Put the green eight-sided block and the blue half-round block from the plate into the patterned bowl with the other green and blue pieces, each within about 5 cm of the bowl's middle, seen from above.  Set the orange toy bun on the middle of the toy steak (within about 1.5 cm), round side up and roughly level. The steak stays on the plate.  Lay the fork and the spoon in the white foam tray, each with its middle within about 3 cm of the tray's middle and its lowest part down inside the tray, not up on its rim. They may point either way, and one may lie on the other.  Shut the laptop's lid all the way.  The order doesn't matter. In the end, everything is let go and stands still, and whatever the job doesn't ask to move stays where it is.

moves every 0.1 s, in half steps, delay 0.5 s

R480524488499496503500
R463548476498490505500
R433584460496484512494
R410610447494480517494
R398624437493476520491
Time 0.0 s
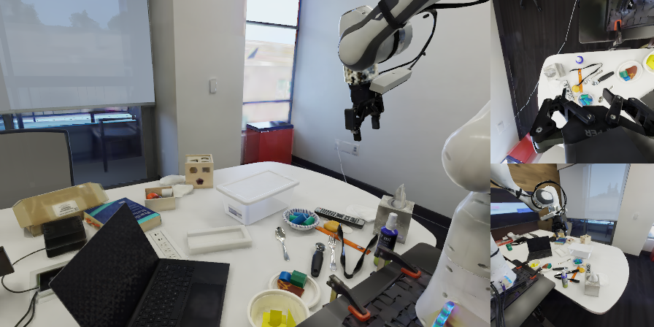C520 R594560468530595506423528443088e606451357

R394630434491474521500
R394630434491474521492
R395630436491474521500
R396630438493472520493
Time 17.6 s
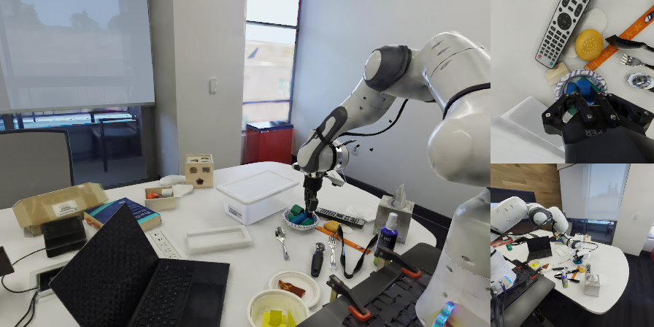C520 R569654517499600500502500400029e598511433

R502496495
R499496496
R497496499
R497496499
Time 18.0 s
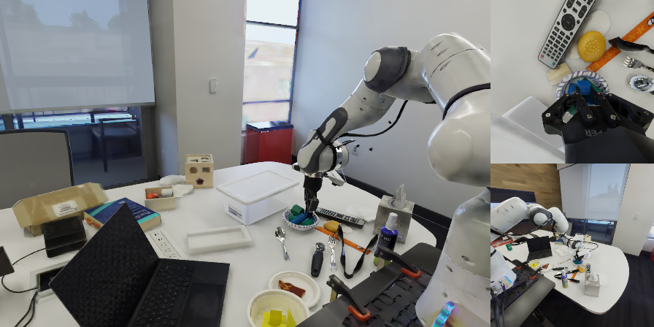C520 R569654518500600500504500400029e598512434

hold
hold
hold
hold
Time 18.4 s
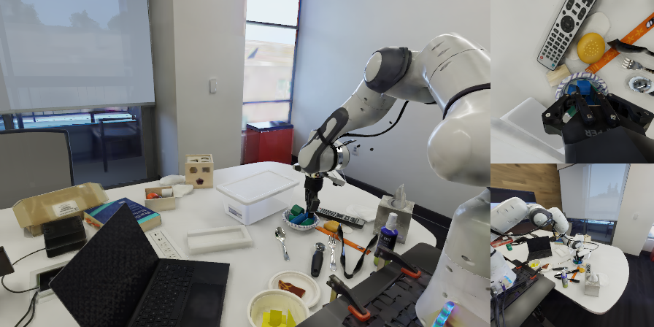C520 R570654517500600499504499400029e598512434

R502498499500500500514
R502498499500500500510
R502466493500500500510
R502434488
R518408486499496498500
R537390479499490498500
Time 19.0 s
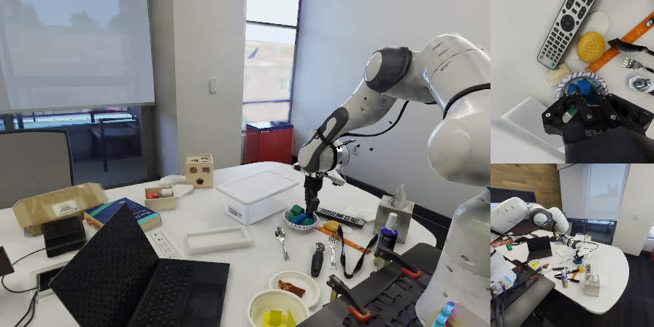C520 R570654517500600499504499400029e599512434

R560416472499466498518
R577450465499442498518
R583490461497426499531
R582516461498418501522
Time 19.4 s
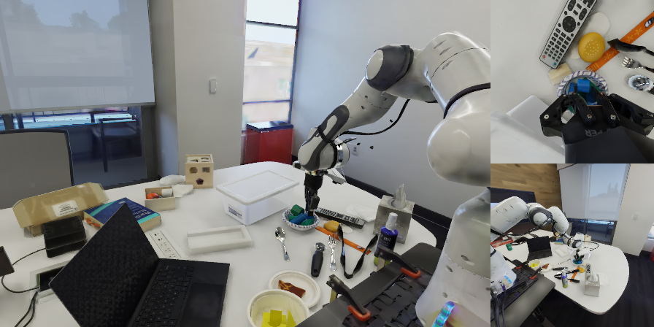C520 R569649519499600500504500400039e600509433

R573534467498416501528
R563544473499414503519
R545566482501440504515
R533584487501464504509
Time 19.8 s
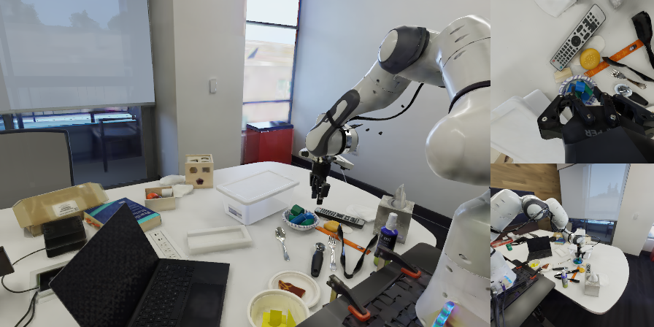C520 R579639518501600500527500404060e606502430

R513586495504484505500
R499580503504492505500
R496556512505496502500
R496534517507498502500
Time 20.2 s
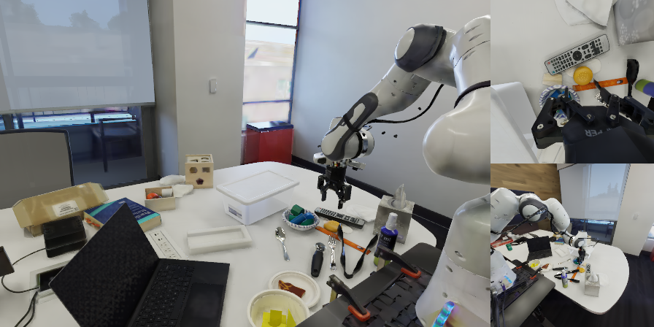C520 R592644514502600498564497423087e614503430

R498518518507500502500
R498510516506500500500
R499508513
R498510512
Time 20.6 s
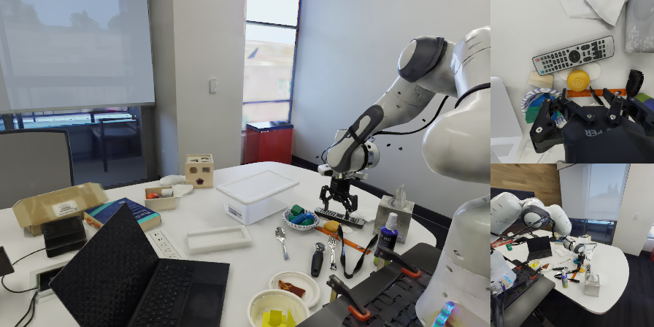C520 R594655511500600497569497427088e617508431

R499510509
R498510505
R497506503
hold
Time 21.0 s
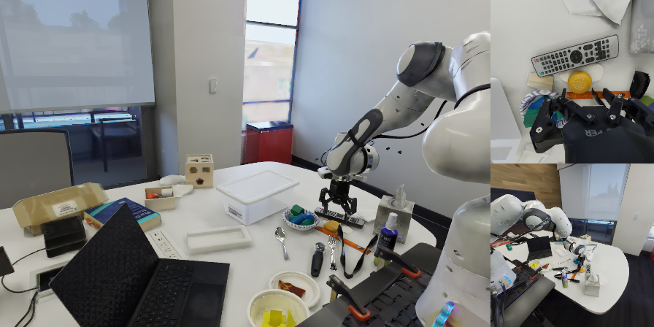C520 R594655512500600498569498427088e617510432

hold
hold
hold
hold
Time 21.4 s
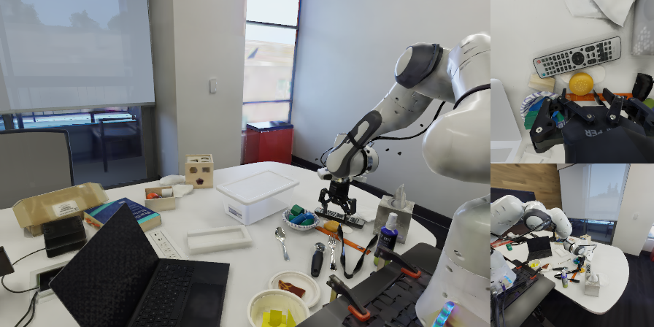C520 R594657513500600500569499428088e616511432

hold
hold
hold
hold
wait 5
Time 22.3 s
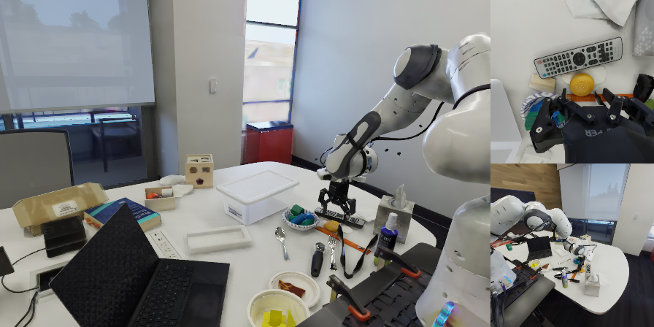C520 R594657513500600500569500428088e616511432

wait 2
R500516500500496500500
R500532504500492500500
R500546504500492500500
R500556506500492500500
R502552506502494499500
R502546506504494499500
R502532510504494499500
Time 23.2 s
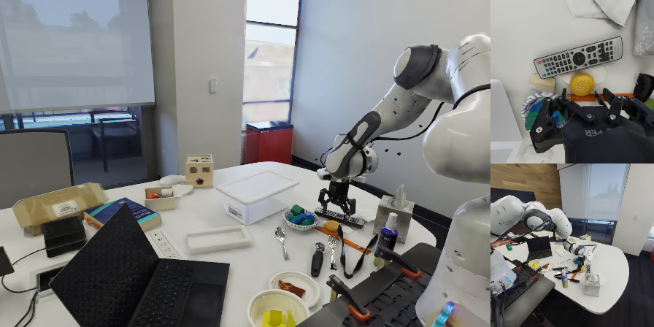C520 R594658513500600499569500428088e616512433

R503520512504494499500
R504510516504494499500
R504506516504494499500
R503506514504494499500
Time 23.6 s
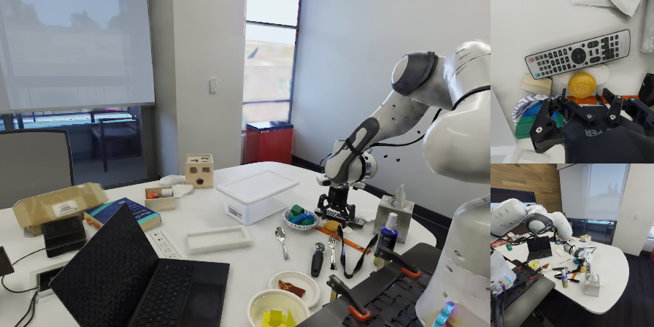C520 R593664511499600498569499428088e616516433

R503508512504494499500
R504508509504494499500
R503506507
R501504504502496499460
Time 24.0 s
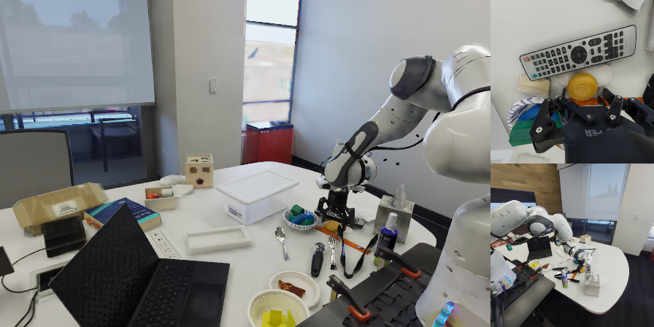C520 R593666511499600498569499428088e616518434

R501502502500498500460
R501500502500500500460
R500498500500500500460
R498488501500500500460
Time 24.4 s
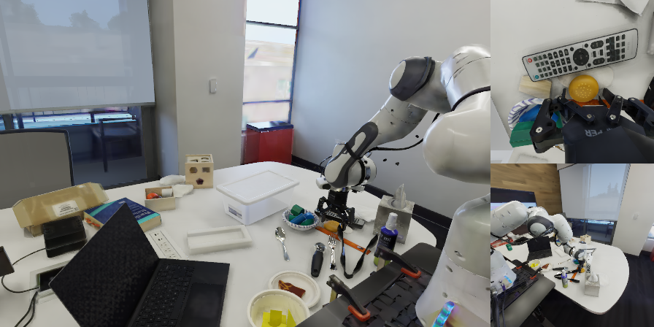C520 R594666513500600499571500429088e616519434

R497476503500500500460
R499476503500500500460
R498478501
R499452496
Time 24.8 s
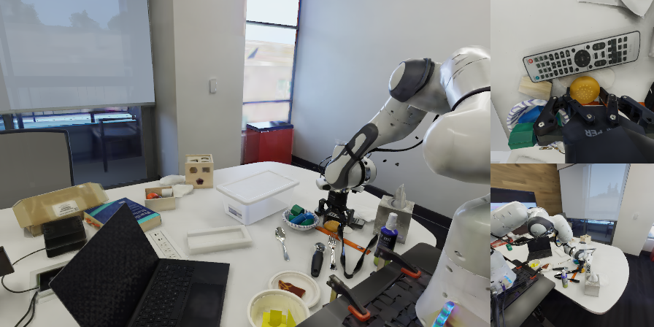C520 R594667513500600500571500430072e616519434

R498426494
R496394491
R496374478
R479378435492502501490
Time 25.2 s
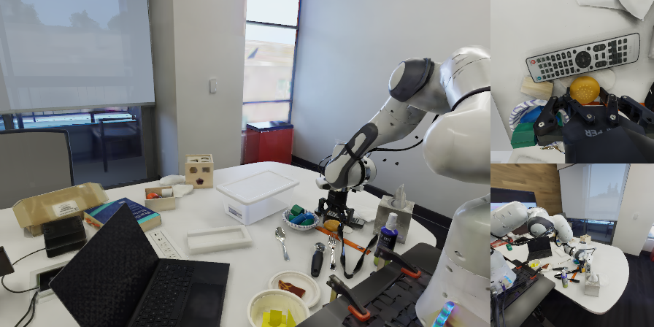C520 R594666514500600501572500430072e615518434

R462392397490502502490
R441422356490504502490
R426446329490506502490
R419462317494506500490
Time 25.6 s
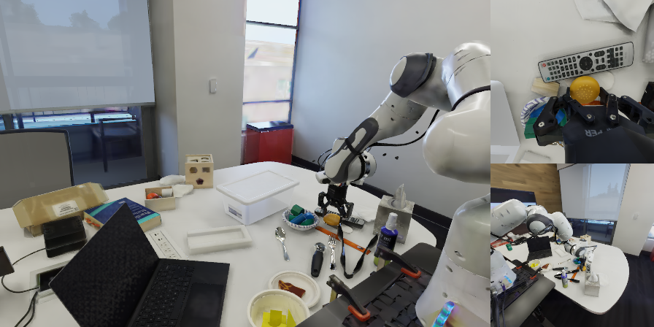C520 R593657518500600504572502431072e615513433

R418470313496506500490
R421472316497506497490
R429472320499506496490
R432472322500506496490
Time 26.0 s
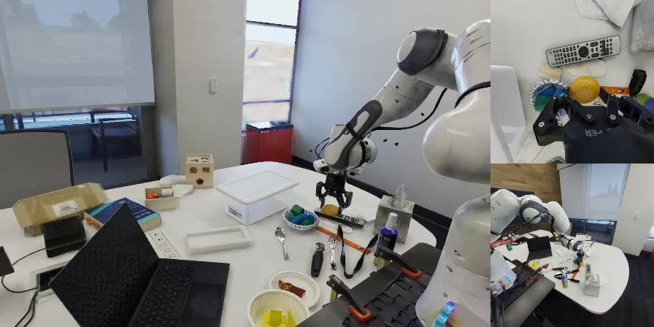C520 R586647507499600501573501432072e614501429

R434472326500506496490
R433470329500506496490
R432470333500508496490
R433470335500508496490
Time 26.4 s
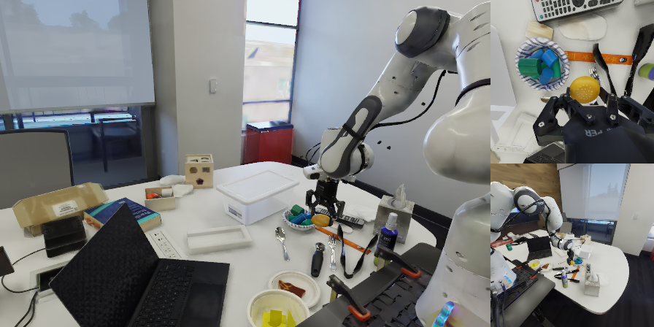C520 R570647484498600499573501432072e607491425

R434472337500508496490
R434478339501506497490
R433482341501506497490
R439506352501508497490
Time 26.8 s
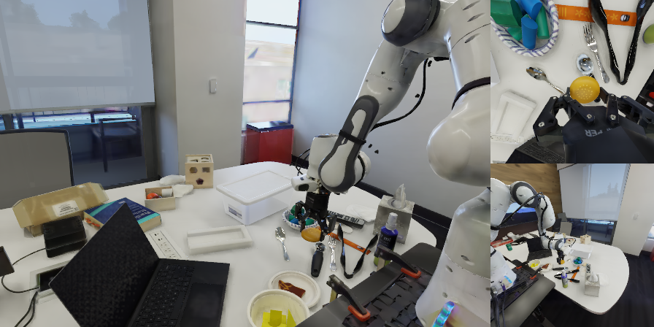C520 R557647461498600499574501432072e595485420

R444528363501508497490
R467554405501508497490
R489576444501506497490
R506576476499508498490
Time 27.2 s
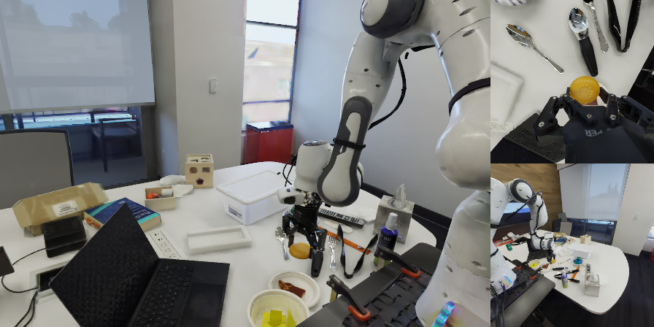C520 R544647438499600499574500432072e578482413

R513568499500508500490
R509550507500510500490
R507536506500510500490
R501520502500510500490
